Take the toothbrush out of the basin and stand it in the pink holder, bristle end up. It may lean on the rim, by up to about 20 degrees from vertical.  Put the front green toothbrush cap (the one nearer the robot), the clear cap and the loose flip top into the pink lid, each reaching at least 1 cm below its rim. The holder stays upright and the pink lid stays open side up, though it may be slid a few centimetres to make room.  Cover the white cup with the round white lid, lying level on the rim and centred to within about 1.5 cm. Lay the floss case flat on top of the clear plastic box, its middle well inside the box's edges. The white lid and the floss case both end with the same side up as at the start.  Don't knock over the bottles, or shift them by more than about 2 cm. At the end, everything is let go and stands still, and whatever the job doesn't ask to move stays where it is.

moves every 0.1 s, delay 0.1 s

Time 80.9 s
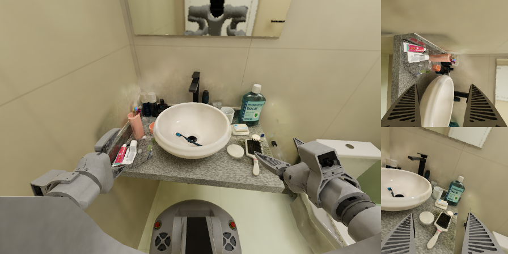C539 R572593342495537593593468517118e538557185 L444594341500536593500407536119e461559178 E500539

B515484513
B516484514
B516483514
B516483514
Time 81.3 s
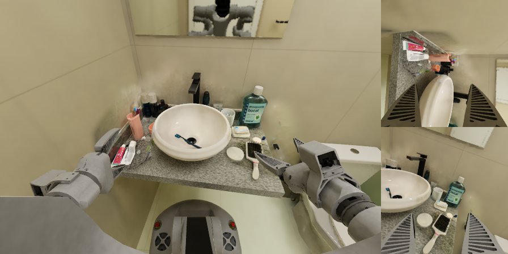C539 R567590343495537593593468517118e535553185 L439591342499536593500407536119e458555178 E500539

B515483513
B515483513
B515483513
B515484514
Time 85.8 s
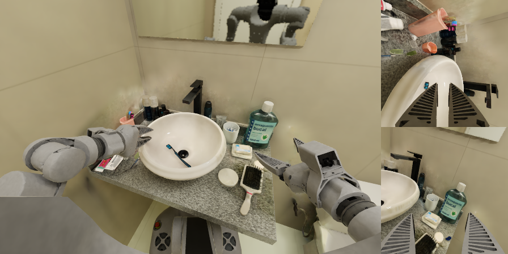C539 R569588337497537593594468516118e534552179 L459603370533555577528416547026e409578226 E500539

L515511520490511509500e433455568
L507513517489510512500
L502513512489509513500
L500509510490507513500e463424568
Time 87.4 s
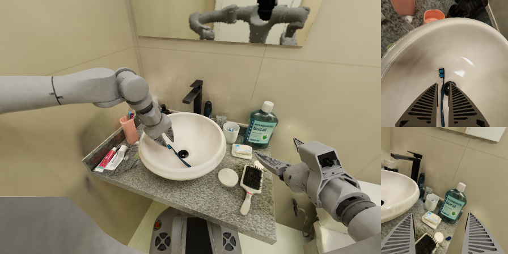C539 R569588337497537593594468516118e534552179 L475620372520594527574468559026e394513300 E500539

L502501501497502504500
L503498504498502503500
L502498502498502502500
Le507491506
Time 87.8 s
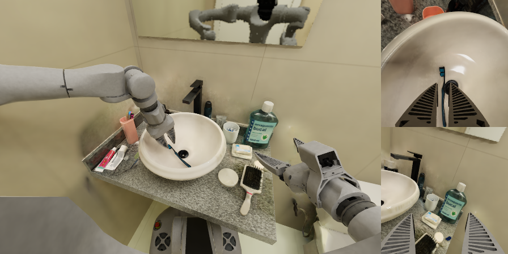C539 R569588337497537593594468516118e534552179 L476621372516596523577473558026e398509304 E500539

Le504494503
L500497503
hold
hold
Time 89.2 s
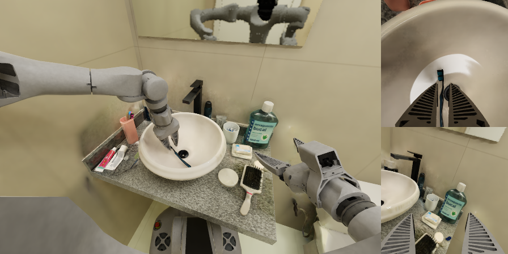C539 R569588337497537593594468516118e534552179 L478629375510598518578481559026e408508312 E500539

L500507499499500501500e507496505
L502501504
L501504503
L500505502
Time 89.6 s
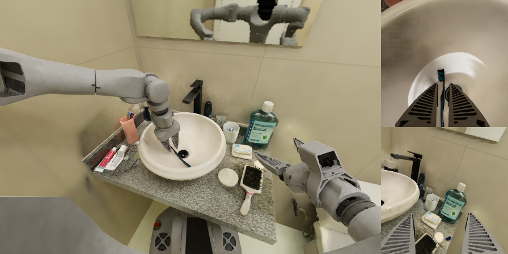C539 R569588337497537593594468516118e534552179 L478631375509598517579483559026e410508314 E500539

L500506501
L500507501
L499505500
L499503500
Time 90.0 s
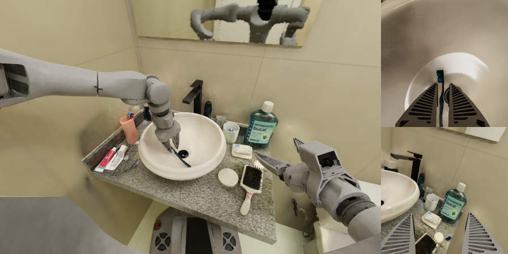C539 R569588337497537593594468516118e534552179 L478633375509598517578483560026e411509314 E500539

hold
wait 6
L499500501500500501495
L499500501500500501495
L499500500500500500490
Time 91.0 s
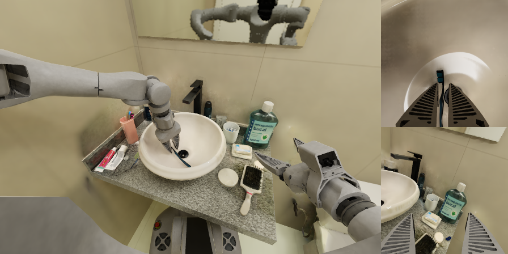C539 R569588337497537593594468516118e534552179 L479633375509598517579483559021e411509314 E500539

L499500500500499500490
L499500500500500500492
L500500499500500500495
L501500499500500500495
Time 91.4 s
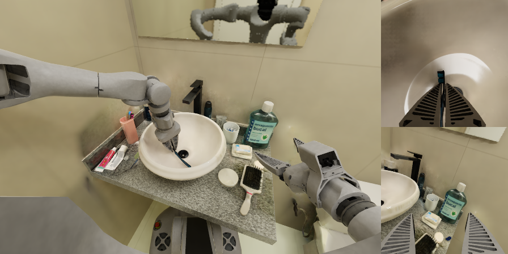C539 R569588337497537593594468516118e534552179 L478633375509598517579483559006e411509314 E500539

L500500500500500500495
L500500500500500500495
L500500500500500500495
L498485500501500500505
L496470500
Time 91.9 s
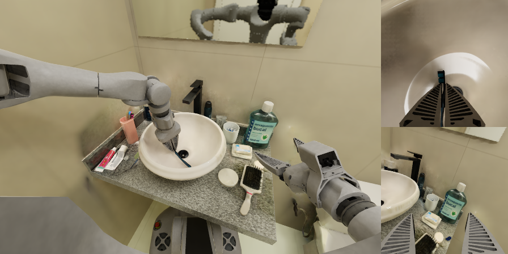C539 R569588337497537593594468516118e534552179 L478632374508598517579483559006e410507313 E500539

L489456510507502502500
L484450516512504503500
L478447521515505504500
L476445524516505504500
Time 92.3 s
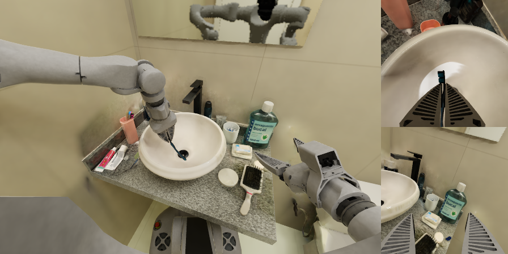C539 R569588337497537593594468516118e534552179 L472614379506595530583479552006e404498308 E500539

L475446524516505505500e481472475
L475447523517505505500e482476474
L477447524518506505500
L476452521518506505500
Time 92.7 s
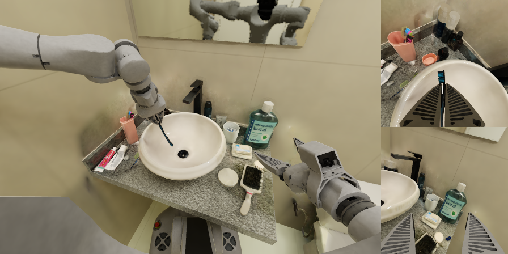C539 R569588337497537593594468516118e534552179 L461594389501586552588475540006e396491297 E500539

L475462516518505505500
L475468513518505505500
L475475511517504505500e482504472
L474480509517504506500e484508473
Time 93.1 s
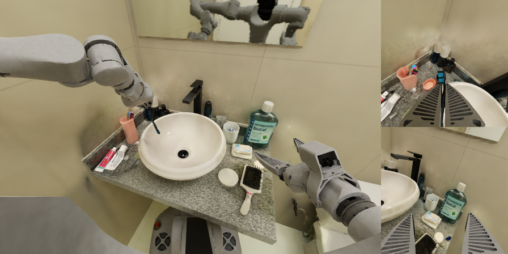C539 R569588337497537593594468516118e534552179 L450583394499571571593475526006e387493286 E500539

L476474512519504506500
L475484508518503505500
L474492505517503505500
L473495503516502506500
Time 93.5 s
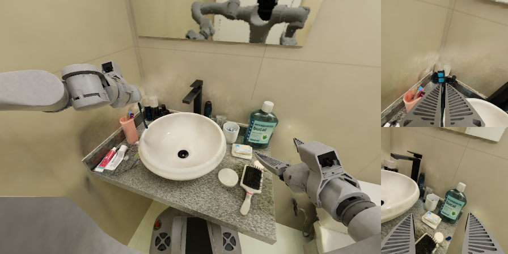C539 R569588337497537593594468516118e534552179 L439576398498546589597481513006e381500275 E500539

L472496503516502506500
L472480511519503506500
L471468517522503506500
L472473515520502506500
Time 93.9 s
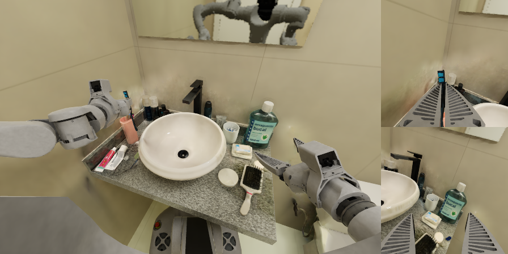C539 R569588337497537593593468516118e534552179 L428571400498522598599488504006e380505271 E500539

L483490507511502504500
L486502502507502503500e500510503
L485497503509502503500
L485502501508501503500
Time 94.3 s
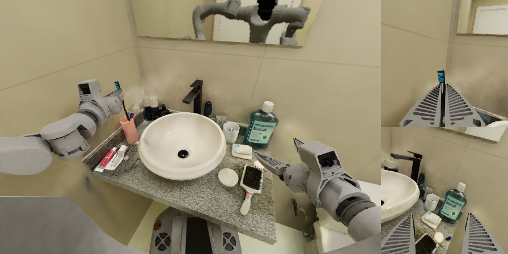C539 R569588337497537593594468516118e534552179 L422568402500509600600492501006e380508273 E500539

L490502501506501503500
L494503500503501502500e501506505
L494501501503501502500e500506502
L494500501504501502500
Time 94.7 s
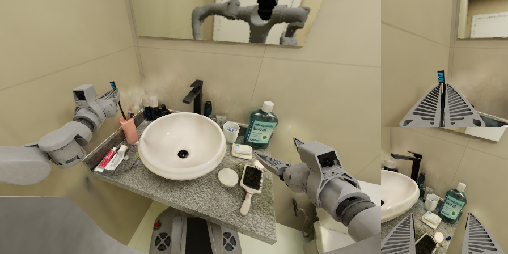C539 R569588337497537593594468516118e534552179 L419568402501502600600495499006e381510276 E500539

L494502500503501501500
L495501501503501501500
L496498502504501502500
L496499502503500502500
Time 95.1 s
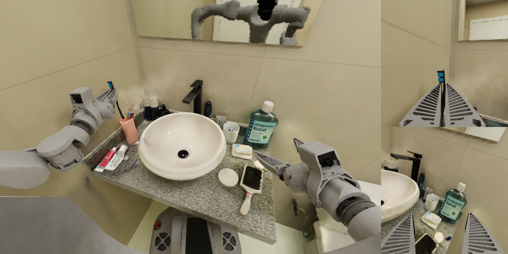C539 R569588337497537593594468516118e534552179 L417568403503497600600497497006e382512279 E500539

L496499501502500501500
L499498501
L500498501
L501498501
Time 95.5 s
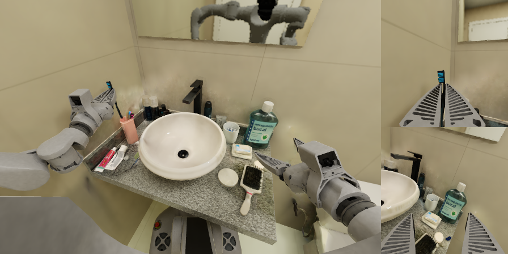C539 R569588337497537593594468516118e534552179 L416568403502496600600498497006e382512280 E500539

L500498501
L500498502
L500499501
hold
hold
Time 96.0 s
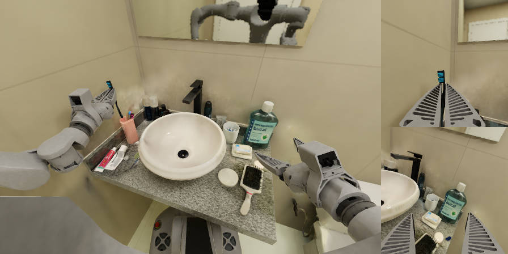C539 R569588337497537593594468516118e534552179 L416568403503495600600498497006e383513282 E500539

L500510504
L499520507
L500535502
L500542497
L502531496e505521507
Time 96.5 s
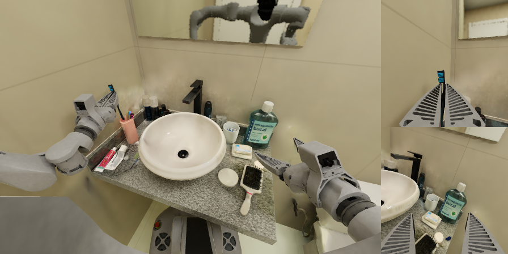C539 R569588337497537593594468516118e534552179 L415577405502494600600498498006e387518289 E500539

L504530496e504523503
L499539494
L500532494
L503525496
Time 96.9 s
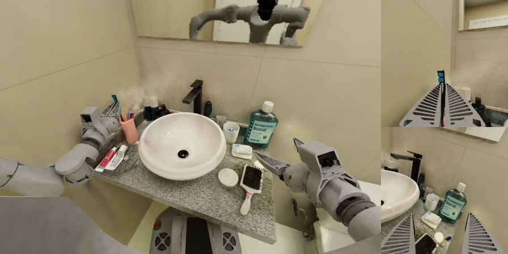C539 R569588337497537593594468516118e534552179 L416587404503495600600498497006e390527292 E500539

L502521498e502521496
L502523497e500522492
L497531491497500501500
L499523494
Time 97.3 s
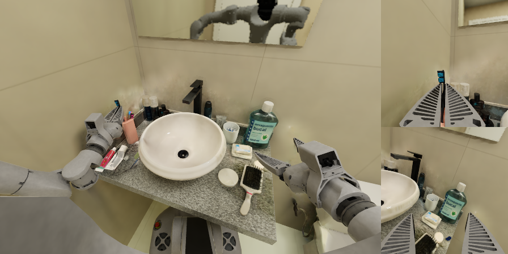C539 R569588337497537593594468516118e534552179 L416594403503495600600498497006e391534292 E500539

L501513498
L499510499e499510493
L498509500e497510491
L496518495
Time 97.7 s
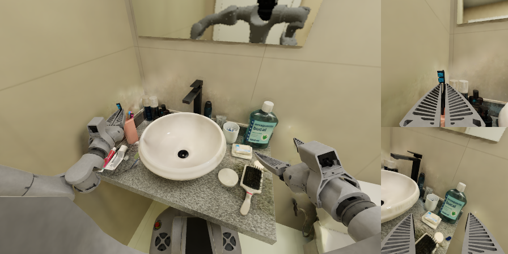C539 R569588337497537593594468516118e534552179 L417596403503493600600498496006e392537291 E500539

L497514496
L499508499
L499506500
L498505501e497506493
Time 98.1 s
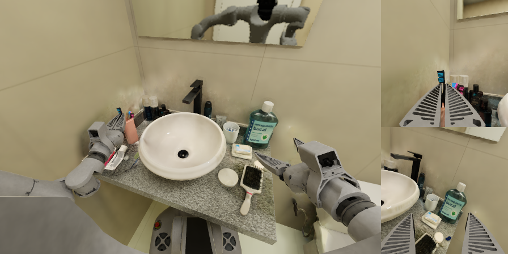C539 R569588337497537593594468516118e534552179 L417600402503495600600499496006e392540290 E500539

L498503500e496504492
L496512494
L499506497
L500503499
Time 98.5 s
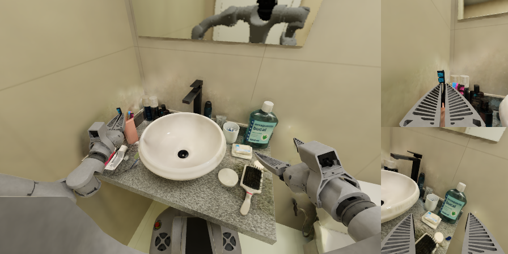C539 R569588337497537593594468516118e534552179 L417600403503494600600498497006e392541289 E500539

L500503499
L499502499
hold
hold
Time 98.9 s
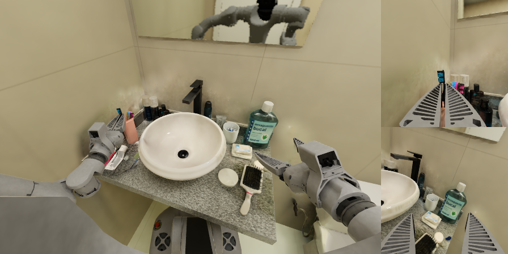C539 R569588337497537593594468516118e534552179 L417601402503495600600498497006e392541288 E500539

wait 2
L500500501500500500527
L500500501500500500527
L500500500500500500516
hold
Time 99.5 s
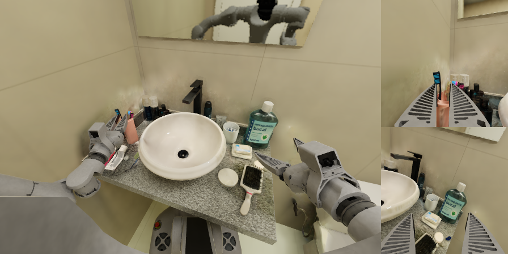C539 R569588337497537593594468516118e534552179 L417601402503495600600498497031e392541288 E500539

hold
hold
hold
L500499486
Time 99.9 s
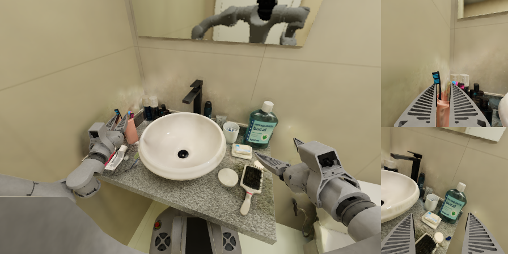C539 R569588337497537593594468516118e534552179 L417601402503495600600498497031e391541287 E500539

L499499472
L499501464499501501500
L500502463499501503500e484496473
L499502469499501503500e486497474
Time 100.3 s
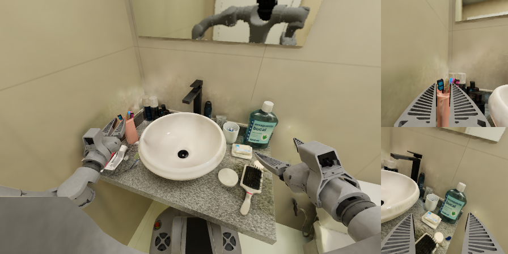C539 R569588337497537593594468516118e534552179 L418599391505494600600500495031e388539283 E500539

L503520480494504508500
L510524495493508513500
L513522502493510515500
L512520503494509515500
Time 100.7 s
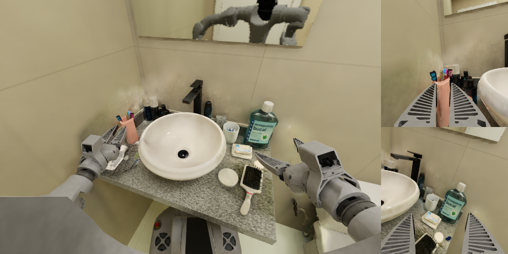C539 R569588337497537593593468516118e534552179 L422608386515505599598514485031e384536277 E500539

L512519504494509515500
L515521503493510515500
L513520503493510515500
L513519503494510515500
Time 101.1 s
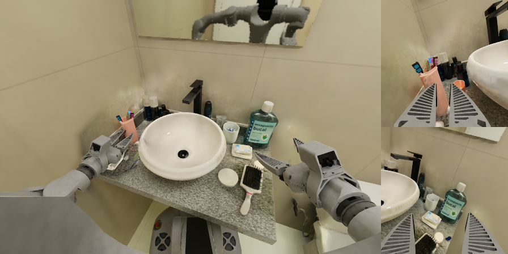C539 R569588337497537593593468516118e534552179 L427618387525520595590532470031e383531276 E500539

L511517503494509515500
L510517503493509515500
L507514503493508516500
L505511503493508516500
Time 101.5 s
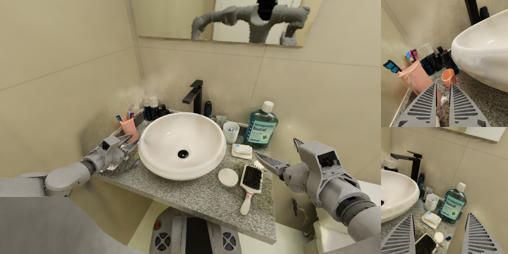C539 R569588337497537593593468516118e534552179 L432628387531538587574547452031e381525275 E500539

L503507504493507515500
L501505504493507515500
L499503503492507516500
L496502503492506516500
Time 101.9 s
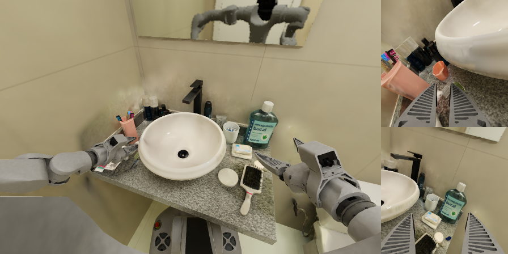C539 R569588337497537593593468516118e534552179 L433633386530554579559554440031e380519274 E500539

L495496506493505516500
L494496505493505516500
L496492507492506515500
L497494505491506515500
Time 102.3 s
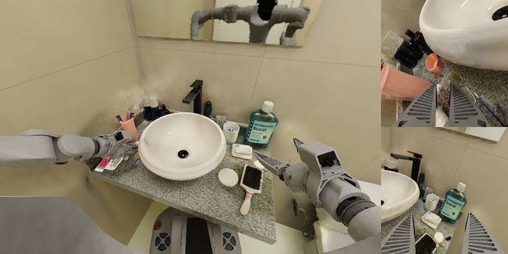C539 R569588337497537593593468516118e534552179 L430634386521572566540556427031e381513276 E500539

L498493506491506515500
L500493506490507514500
L502492507489507513500
L501492509488506512500
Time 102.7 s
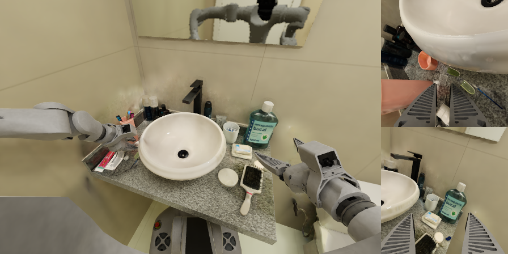C539 R569588337497537593593468516118e534552179 L430634386513584553525549416031e384509284 E500539

L503490510488506511500
L504489511488507511500
L505488512487507511500
L506489511487507510500
